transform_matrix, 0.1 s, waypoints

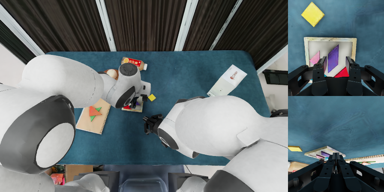R 335 -11 59, 51 57 -64, -75 66 0, 1. L 443 57 41, 0 -1 -100, -100 9 0, 40. Camera 111 -9 867, 41 2 -91, 2 -100 -1
right matrix: -0.424 -0.748 0.510 0.335 -0.480 0.664 0.574 -0.011 -0.768 -0.001 -0.640 0.059; gripper: 0.001
left matrix: -0.085 -0.996 0.000 0.443 -0.996 0.085 -0.006 0.057 0.006 0.000 -1.000 0.041; gripper: 0.040

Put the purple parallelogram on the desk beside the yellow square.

right matrix: -0.426 -0.747 0.509 0.335 -0.480 0.664 0.573 -0.011 -0.767 0.000 -0.642 0.059; gripper: 0.000
left matrix: -0.102 -0.995 -0.001 0.450 -0.995 0.102 -0.001 0.059 0.001 0.001 -1.000 0.027; gripper: 0.039
